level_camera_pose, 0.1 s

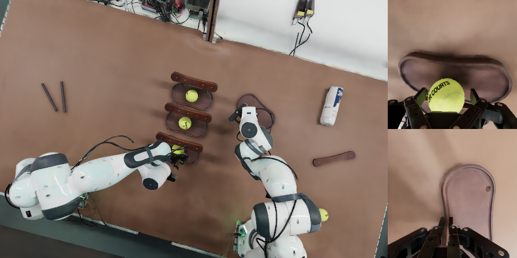R 319 1411 136, 21 95 23, 65 -31 69, 10. L -82 1398 -35, 29 87 40, -94 17 30, 85. Camera 1436, 1 100 6, 100 -1 0
R580853284521595523565469569010 L480849241529587540406517530085

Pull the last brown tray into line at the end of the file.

R580853284521595523565469569000 L480849242529587540406517530085
